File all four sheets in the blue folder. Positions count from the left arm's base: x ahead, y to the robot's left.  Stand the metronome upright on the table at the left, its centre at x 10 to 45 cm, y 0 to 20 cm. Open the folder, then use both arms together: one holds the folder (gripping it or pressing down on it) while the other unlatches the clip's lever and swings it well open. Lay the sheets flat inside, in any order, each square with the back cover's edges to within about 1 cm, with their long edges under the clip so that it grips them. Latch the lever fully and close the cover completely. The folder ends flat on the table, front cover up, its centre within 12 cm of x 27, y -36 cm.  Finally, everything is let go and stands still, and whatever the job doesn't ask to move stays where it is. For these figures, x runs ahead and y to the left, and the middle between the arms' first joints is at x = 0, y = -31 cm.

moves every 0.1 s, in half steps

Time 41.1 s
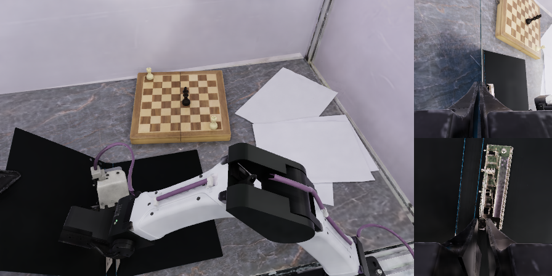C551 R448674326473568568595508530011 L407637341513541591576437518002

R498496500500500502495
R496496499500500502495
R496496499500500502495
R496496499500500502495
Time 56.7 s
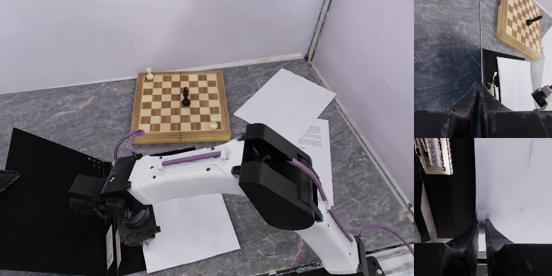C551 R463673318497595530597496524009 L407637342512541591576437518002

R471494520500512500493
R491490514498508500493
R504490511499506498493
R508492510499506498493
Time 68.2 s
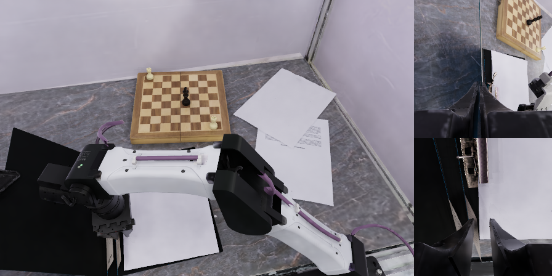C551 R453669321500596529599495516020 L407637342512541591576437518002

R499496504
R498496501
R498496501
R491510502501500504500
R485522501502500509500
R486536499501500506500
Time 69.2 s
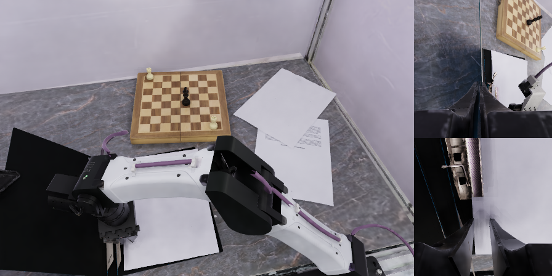C551 R454677321502596530598493516020 L407637342512541591576437518002

R490510498
R490506498
R490506498
R490504498500500502480
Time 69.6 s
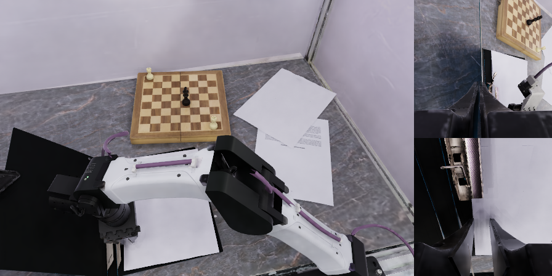C551 R454677321501595530599494516017 L407637342512541591576437518002

R490504498500500502480
R492506498500500502487
R498506500498500500493
R498506500498500500493
R500506500499500498493
R500506498
R502506499
R500498498
R499488498
R497486495500494502493
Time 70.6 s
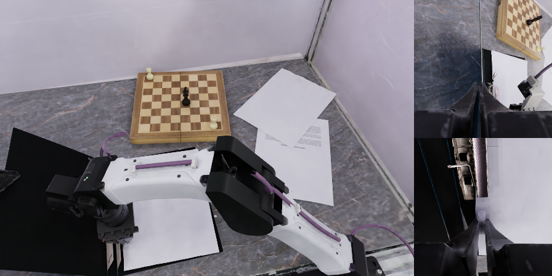C551 R453677321499595530599496516009 L407637342512541591576437518002

R497486493500488502493
R503486488500486502493
R508486485500486502493
R509486486500488502493
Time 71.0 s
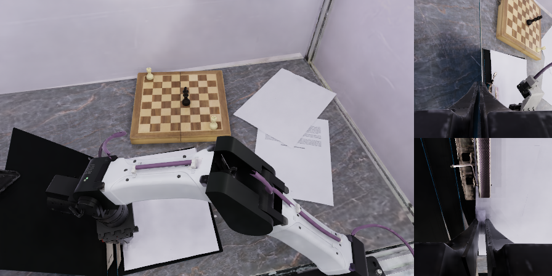C551 R453677321498595530598496518009 L407637342512541591576437518002

R509482486500490502493
R507484487498492500493
R507484487498492500493
R507482487498492500493
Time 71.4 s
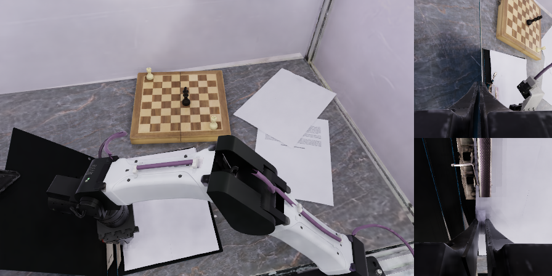C551 R453677321498595530598496519009 L407637342512541591576437518002

R507482487498492500493
R507484487498494500493
R507484489
R503486495
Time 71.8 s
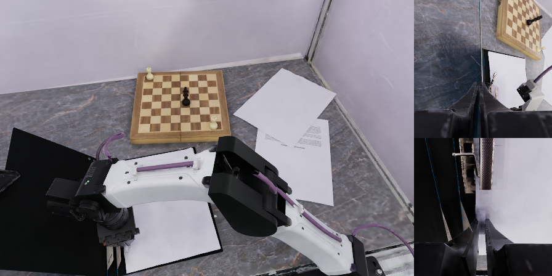C551 R454676319498595530597495523009 L407637342512541591576437518002

R502486499
R499488504
R499492504
R499496506
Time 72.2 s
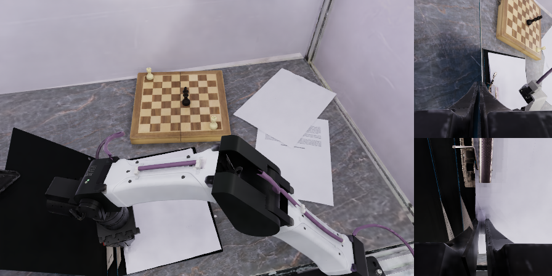C551 R454675318497596529597496523009 L407637342512541591576437518002

R499500506
R499500506
R499500504
R499500504
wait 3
R495504503
R493506503500504500493
R493506503
R493506503
R493506503502502500514
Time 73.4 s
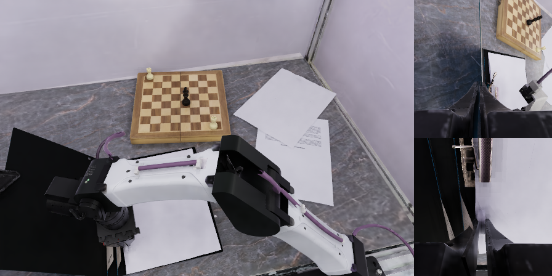C551 R454675318497596529597496522009 L407637342512541591576437518002

R493506504502502500513
R495506503502502500511
R495508503
R500510502
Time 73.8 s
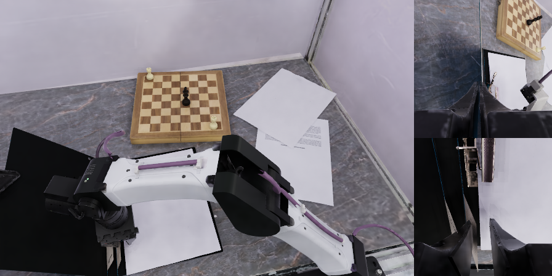C551 R453674318496595529598497522020 L407637342512541591576437518002

R500510502
R501512502
R512494501500498492500
R525478500499498487500
R519446505500500492500
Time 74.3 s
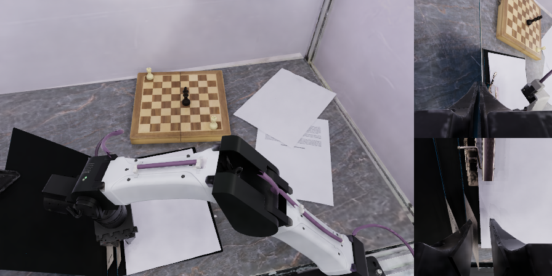C551 R453672318497596529598496521020 L407637342512541591576437518002

R517420508501500496500
R529426535503508503500
R547438562505514505500
R592452600505524503500
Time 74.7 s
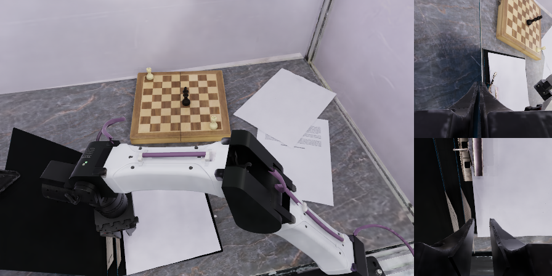C551 R457666322500596529598495518020 L407637342512541591576437518002

R620448627509532504500
R634444638511534507500
R634444638513532507500
R632454631511530507500
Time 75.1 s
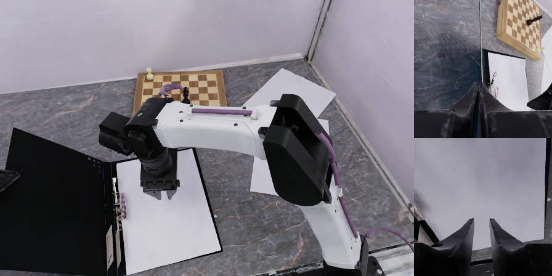C551 R478660344507595530600493496020 L407637342512541591576437518002

R632464628510528502500
R635470626510528500500
R636472628510530500500
R631474633512532501500
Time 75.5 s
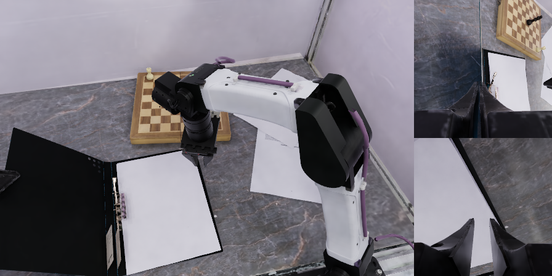C551 R500657366514594530597493475020 L407637342512541591576437518002

R623476640512532503500
R609482649515526506500
R594484662520522511500
R574500674523516514500
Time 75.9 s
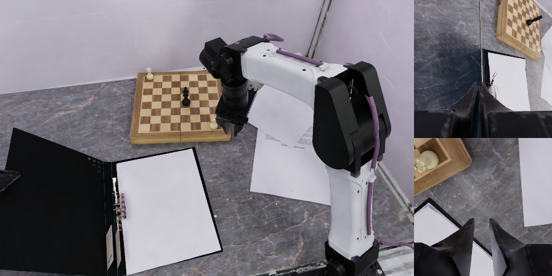C551 R519654389518593533590498456020 L407637342512541591576437518002

R565520678523512514500
R551536678521510515500
R536542679521510517500
R523540672520508519500
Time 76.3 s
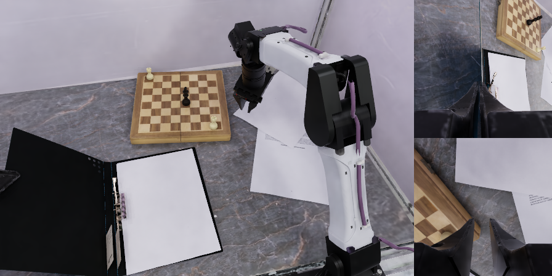C551 R531660416518591538584506446020 L407637342512541591576437518002

R518540660521508517500
R512528624517504514500
R507516594516502512500
R498502553510498509500
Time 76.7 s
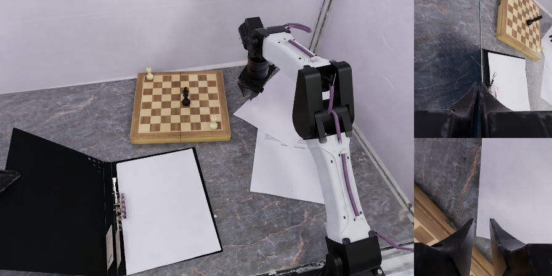C551 R535666435517589543580514441020 L407637342512541591576437518002

R491490529508494508500
R491490514505494505500
R492492508503494505500
R492492508503494505500
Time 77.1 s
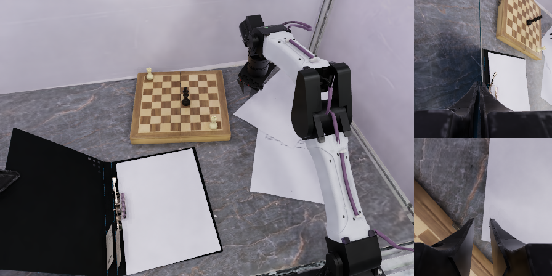C551 R534665437515588545579516441020 L407637342512541591576437518002

R492496506503494505500
R495500505501494502500
R497500505
R499500506
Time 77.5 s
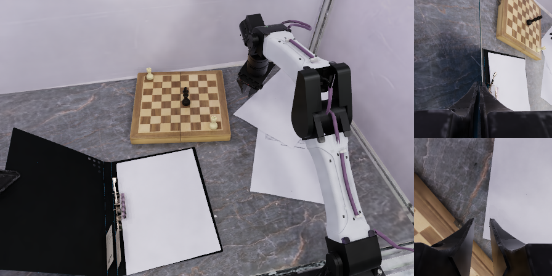C551 R533665437513588545581517443020 L407637342512541591576437518002

R501500506
R501500504
R501500504
hold
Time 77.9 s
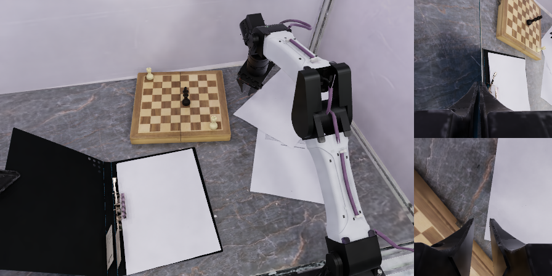C551 R533664437513588546581518444020 L407637342512541591576437518002

hold
hold
R498516508504502501500
R498530516508502502500
R499550512506502501500
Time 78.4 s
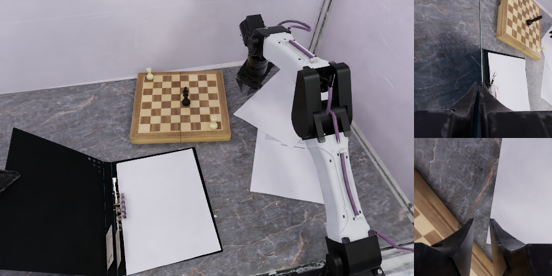C551 R533666438512587548581519444020 L407637342512541591576437518002

R501560502
R502552499500502500500
R503544495498502500500
R503528495
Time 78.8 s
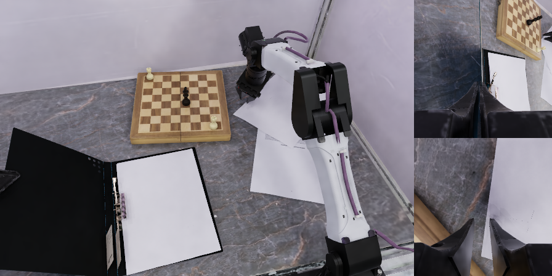C551 R533673438512587548581519444020 L407637342512541591576437518002

R504522493
R504518491
R504512493
R504510491
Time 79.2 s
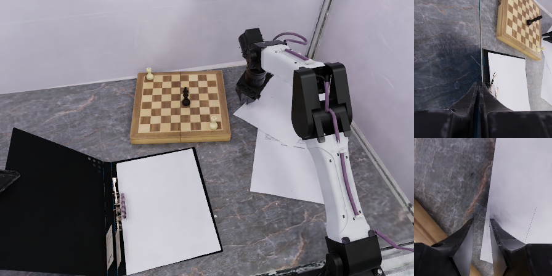C551 R533675438512587548581519444020 L407637342512541591576437518002

R504510491
R504510491496502499480
R504510491496502499480
R502510490496502499488
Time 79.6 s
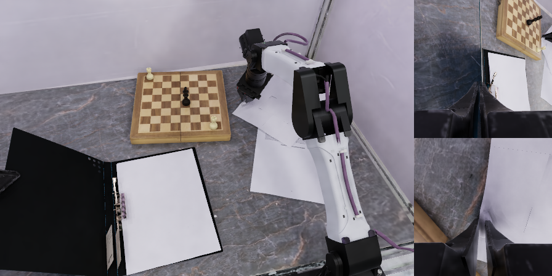C551 R533675438512587548581520444009 L407637342512541591576437518002

R502508490496500499492
R502508490494500499492
R502508490494500499492
R503508486494500499492
R504510484492500498492
R505496477488500497492
R507484471487500495492
R509472445477496493492
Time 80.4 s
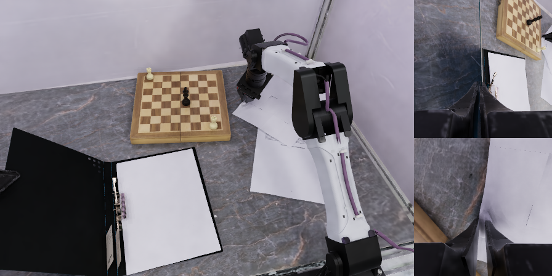C551 R534675438512587547580519444009 L407637342512541591576437518002

R510460420470494489492
R508452385462488487492
R505444357457482484492
R494440349464474486492
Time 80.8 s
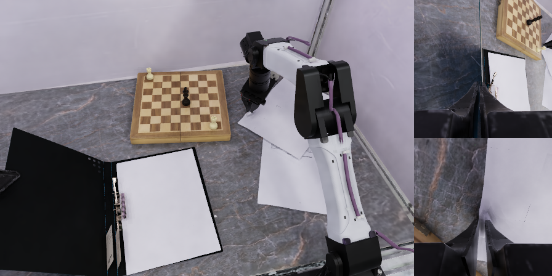C551 R537676424517594530582503443009 L407637342512541591576437518002

R476434355476468490492
R466436365493462496492
R462436374505460503492
R464444372511462507492
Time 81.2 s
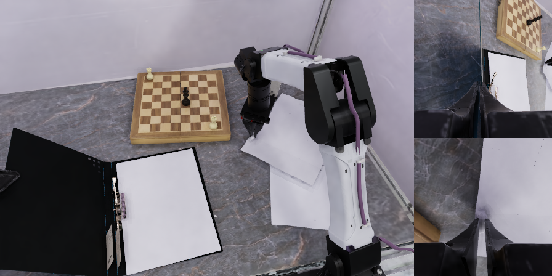C551 R535674397519596519590491457009 L407637342512541591576437518002

R462448380517462508492
R460454382516464510492
R459462377514464509492
R459466375512466509493
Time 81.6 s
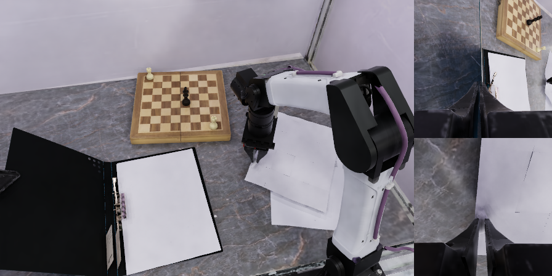C551 R533671373515596522595491472009 L407637342512541591576437518002

R460470374510466509492
R456472373510468509493
R454474372508470508493
R443476376508472508492
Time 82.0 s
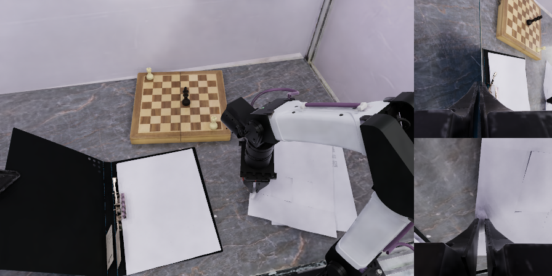C551 R528670349510596525599492490009 L407637342512541591576437518002

R434478378508472508492
R416482394506472508493
R402484409505472505492
R384484434505474503492
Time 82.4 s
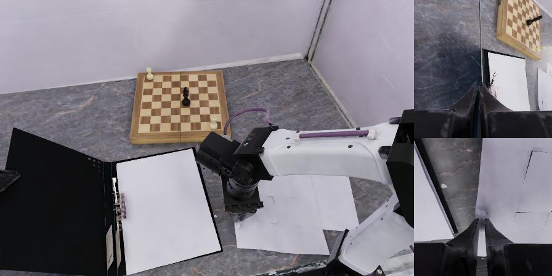C551 R516669330502596527599495510009 L407637342512541591576437518002

R368484451506476501493
R350482465506484501493
R346482472506490501493
R349488479506498499493
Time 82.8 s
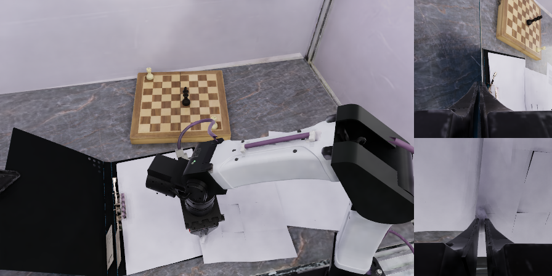C551 R494670322499596527598495521009 L407637342512541591576437518002

R354494482
R359500490504504499492
R360502492
R381496499506502501492
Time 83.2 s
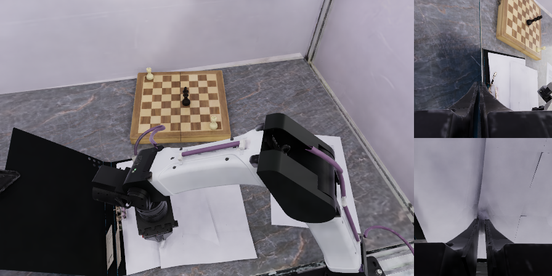C551 R471674321499596527598495521009 L407637342512541591576437518002

R403492500505500503493
R447486498506498501493
R474480498
R488480497
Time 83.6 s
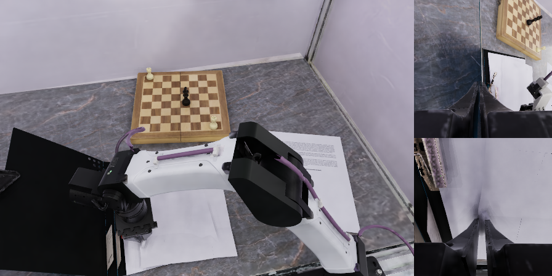C551 R463675321499596527598496520009 L407637342512541591576437518002

R493480496
R488480497
R488480497
R488482497
